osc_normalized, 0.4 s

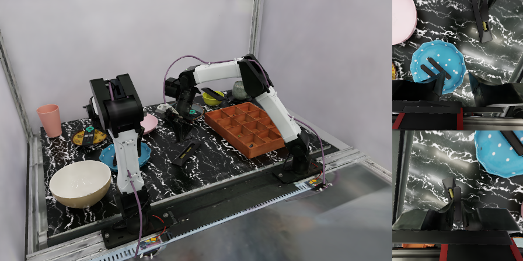R 303 41 78, -30 50 -81, 91 41 -9, 17. L 299 225 82, 25 -66 -70, -93 -37 1, 61. Camera -633 421 705, 78 -37 -51, -44 -90 0

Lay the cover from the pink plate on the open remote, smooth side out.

[-0.035, 0.000, -0.105, -0.141, -0.258, 0.270, 0.96, -0.002, 0.000, 0.002, 0.000, 0.000, 0.000, -0.46]
